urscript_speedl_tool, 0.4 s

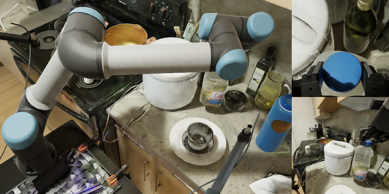R 293 645 797, -8 82 57, 99 1 13, 42. Camera 925, 0 74 67, 100 0 0

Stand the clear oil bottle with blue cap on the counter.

speedl(in_tool([-0.076, -0.083, -0.126, 0.00, 0.00, 0.00]), a=5)
rq_move(246)
